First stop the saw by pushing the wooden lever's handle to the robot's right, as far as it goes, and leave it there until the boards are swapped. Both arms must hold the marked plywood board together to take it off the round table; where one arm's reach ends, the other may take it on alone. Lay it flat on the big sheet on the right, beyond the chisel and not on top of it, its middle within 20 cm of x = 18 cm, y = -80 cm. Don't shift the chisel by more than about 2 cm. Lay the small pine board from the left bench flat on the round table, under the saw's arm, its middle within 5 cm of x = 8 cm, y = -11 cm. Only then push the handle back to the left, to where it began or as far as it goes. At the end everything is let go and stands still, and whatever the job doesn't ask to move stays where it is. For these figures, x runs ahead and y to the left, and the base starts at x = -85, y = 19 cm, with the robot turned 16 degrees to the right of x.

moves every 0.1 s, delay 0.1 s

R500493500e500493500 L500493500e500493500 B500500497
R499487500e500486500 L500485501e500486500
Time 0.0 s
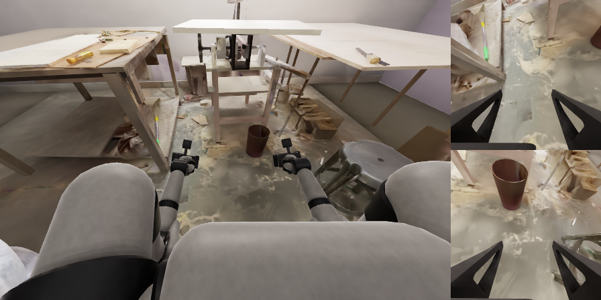C546 R584655385511565575598481502089e575602267 L448656383487565575598521498089e457603266

R499481500e500480500 L500478501e500480500
R500478500e500478500 L500476501e500477500
R500477500e500477500 L500475501e500477500
R499477500e500477500 L500475501e500476500
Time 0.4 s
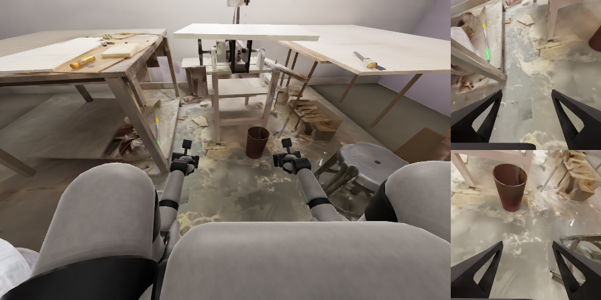C546 R584655385511565575598481502089e575602267 L448656383487565575598521498089e457603266

R499477500e500476500 L500475501e500476500
R500477500e500476500 L500475501e500476500
R500477499e500477499 L500475501e500476500
R499477499e500477499 L500475501e500476500
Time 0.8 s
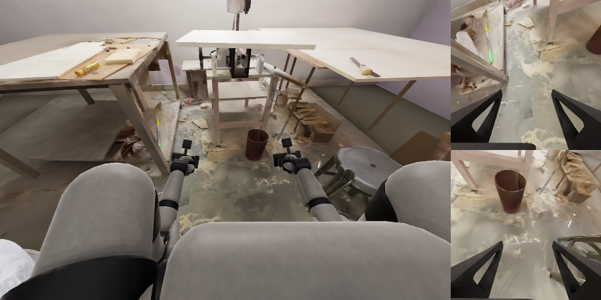C546 R584655385511565575598481502089e575602267 L448656383487565575598521498089e457603266

R499478499e499477500 L500475500e500476500
R499477500e499477500 L500476500e500476500
R499478499e500477500 L499476500e500476500
R500478499e500477499 L499476500e500477500
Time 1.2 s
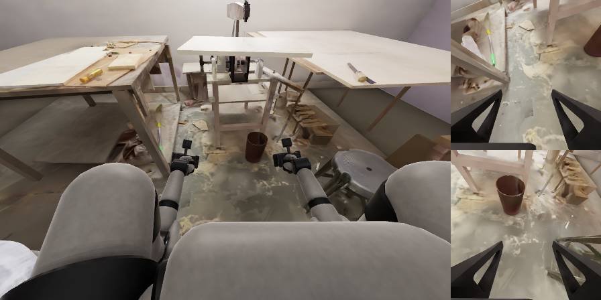C546 R584655385511565575598481502089e575602267 L448656383487565575598521498089e457603266

R500478499e500477499 L500476500e500476500
R499478499e500477499 L500476501e500476500
R499478499e500477499 L500476501e500476500
R500478499e500477499 L500476500e500477500
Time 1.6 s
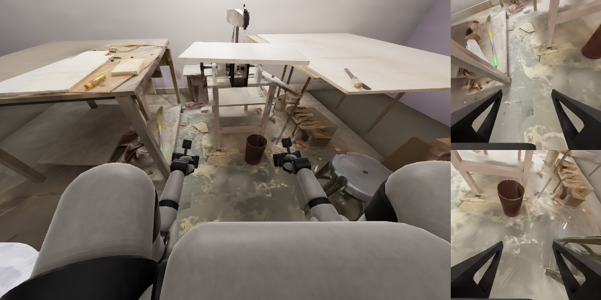C546 R584655385511565575598481502089e575602267 L448656383487565575598521498089e457603266

R500478499e500477499 L500476500e500477500
R499478499e500477499 L500476500e500476500
R499478499e499477499 L500476500e500476500
R499478499e499477499 L500476500e500476500
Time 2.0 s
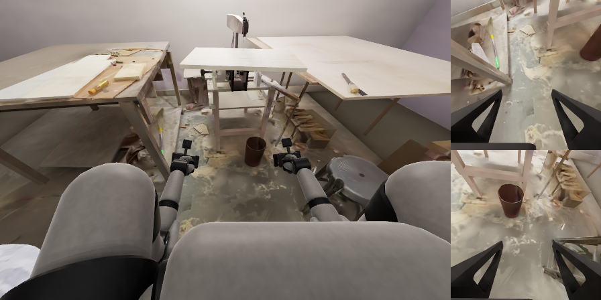C546 R584655385511565575598481502089e575602267 L448656383487565575598521498089e457603266

R500478499e500476499 L500476500e500476500
R500477499e500476500 L499476500e500476500
R500477499e500477500 L499476500e500476500
R500478499e500477500 L500476500e500477500
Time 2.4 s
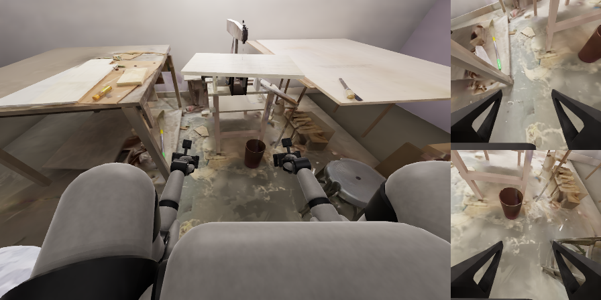C546 R584655385511565575598481502089e575602267 L448656383487565575598521498089e457603266

R500478500e500477500 L500476500e500477500
R499477500e500477500 L500476501e500477500
R499477499e500477500 L500476501e500476500
R500478499e500477499 L500476500e500476500
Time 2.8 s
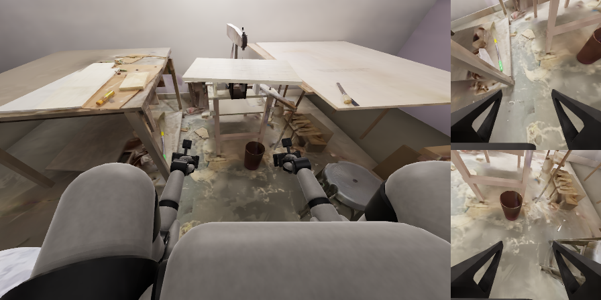C546 R584655385511565575598481502089e575602267 L448656383487565575598521498089e457603266

R500477500e500476500 L500476500e500476500
R500477499e500477500 L500477500e500476500
R499478499e500477499 L500476500e500477500
R499478499e500477500 L500476500e500477500
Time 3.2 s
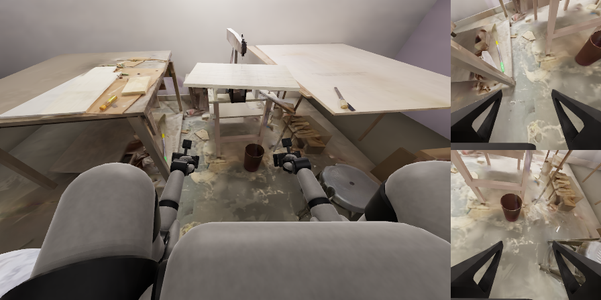C546 R584655385511565575598481502089e575602267 L448656383487565575598521498089e457603266

R500477500e500477500 L500476500e500476500
R499477500e499477500 L500476500e500476500
R499478499e500477500 L500476500e500476500
R500478499e500477499 L500476500e500476500
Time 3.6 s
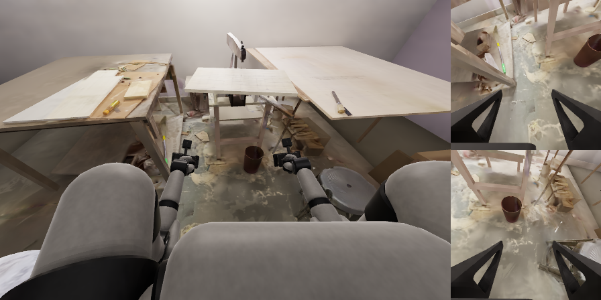C546 R584655385511565575598481502089e575602267 L448656383487565575598521498089e457603266

R500478499e500477500 L500476500e500476500
R500478499e500477500 L499476501e500476500
R500479499e500477500 L499477500e500477500
R500485500e500484500 L500484500e500484500
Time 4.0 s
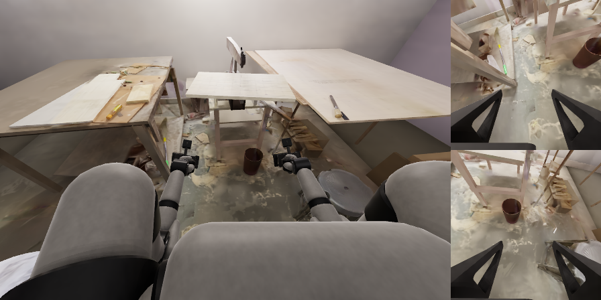C546 R584655385511565575598481502089e575603267 L448656383487565575598521498089e457604266

R500492499e500491500 L500491500e500491500
R499497499e500496499 L500496500e500496500
R499498499e500498500 L500497500e500497500
Re500498500 L500497500e500498500
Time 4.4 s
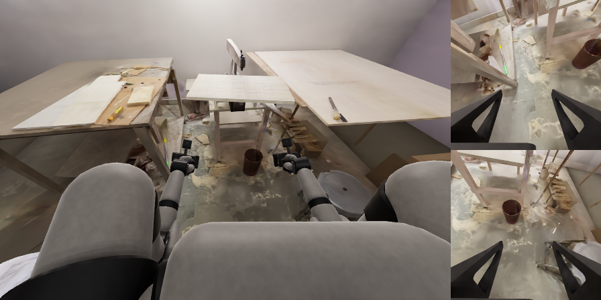C546 R584655385511565575598481502089e575602267 L448656383487565575598521498089e457603266

L500498500
L500498500
L501497500
R499498500 L500497500
L500497500
R500497500 L500498500
R500497500 L500497500
R500498500 L500497500
R500498500 L500497500
R500497500 L500497500
R500497500 L500497500
R500498500 L500497500
R500498500 L500497500
R500497500 L500497501
R500497500 L500497500
R500497500 L500498500
R500498500 L500498500
R500498500 L500498500
R500497500 L500498500
R500497500 L500498500
R500498500 L500497500
R500498500 L500497500
R500497500 L500498500
R500497500 L500498500
R500497500 L500497500
R497496502501500501460 L500491499501502504481
R494494505502501501460 L500485498503504507481
R492492507503501501460 L500473496506507514490
R490492508503501502460 L499468492507509519500
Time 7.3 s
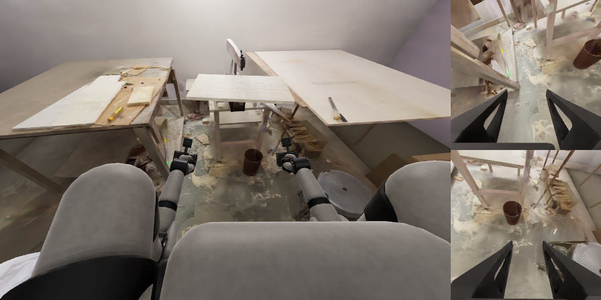C546 R583654386511564576598482502046e574603267 L448651384486562577596528495069e455603264

R487489511505502502462 L498461491509510523500e482498477
R484485514506503502479e479500506 L496458491510511524500e481496477
R479483517507503503500e475500508 L501458490510512524500
R479483518508503504500 L503460490509513524500
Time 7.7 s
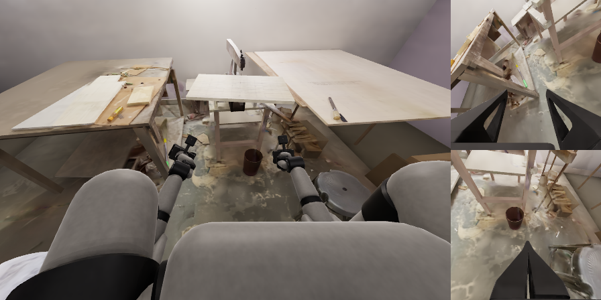C546 R577651390511559580599485498000e569603269 L447635381480545587581558488069e447602256

R479485517507503504500 L501458491509513524500
R479483518508504503500 L499456491510512524500
R478479521509504503500e473494512 L500456491510512525500e477484485
R477481520508503503500e472493512 L502458491510512525500e479484485
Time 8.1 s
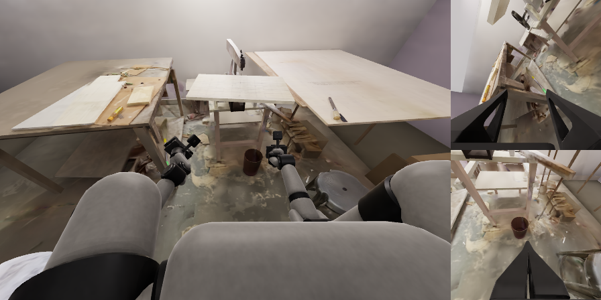C546 R568646397511550586599492492000e561603272 L448618378484526595554583486069e435596251

R479483517506503504500 L501461491508512523500
R482485515506502503500 L500458491509512524500
R488485513505502502500 L500457492509512524500
R491489510504502501500e482492507 L502462492509511522500
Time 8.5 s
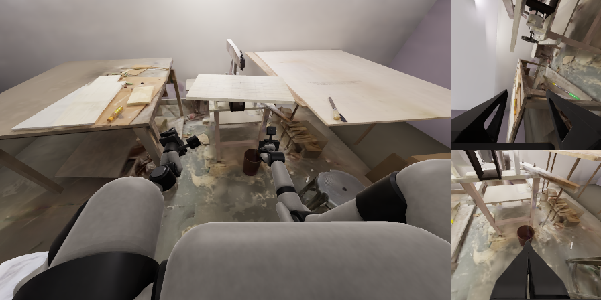C546 R559641403511543590599498489000e552601277 L448602375495509599522597492069e426589246

R494490508503502500500e481493506 L502472494506508516500e489486492
R491491507503501501500 L502480495504506511500e496494492
R493496503 L502493496501503505500
R499498501 L502500498
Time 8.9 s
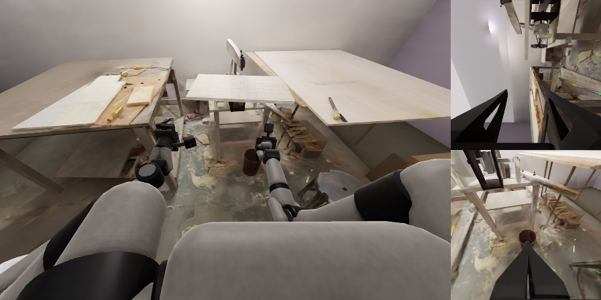C546 R557638406512539591599500486000e547599279 L448591373504500600501600500069e420583244

R502497500 L502499499
R502498500 L502498500
R502497501 L501498500
R502497501 L501498500
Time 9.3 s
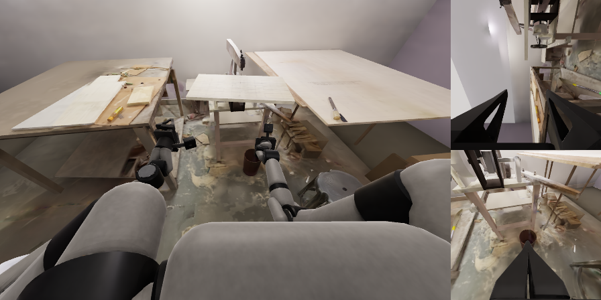C546 R556638406512539591599500486000e547599279 L448591373504500600500600500069e420583244

R501497500 L501498500
R500495501 L501498500
R500496501 L501498500
R500497500 L500497500
R500497500 L500497500
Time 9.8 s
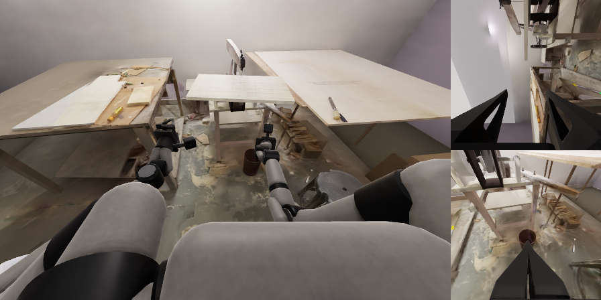C546 R557638406513539591599500486000e547599279 L448591373504500600500600500069e420583244

R500498500 L500498500
R500498500 L501498500
R500497500 L500497500
R500497500 L500497500
R500497500 L500497500
R500498500 L500497500
R500498500 L500497500
R500497500 L500498500
R501497500 L500498500
R500498500 L500497500
R500498500 L500497500
R500497500 L500497500
R500497500 L499497500
R500497500 L500498500
R500498500 B504498500
L499498500 B509495500
R500497500 L499497500 B513493499
R500497500 L500498500 B516491499
R500498500 B516490499
